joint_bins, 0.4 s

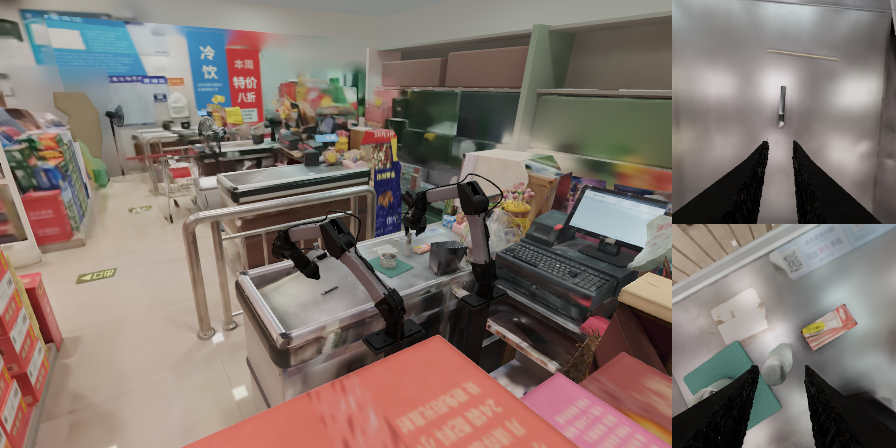R joints 4 108 86 -45 10 29, 448 -230 140, 40 -16 -90, -46 -89 -5, 50. L joints 23 141 122 -85 33 114, 423 313 74, 1 -58 -81, -100 -4 2, 28. Camera -743 891 836, 80 -47 -37, -50 -87 0

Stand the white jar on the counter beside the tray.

126 125 134 118 127 128 138 128 128 128 128 128 128 77
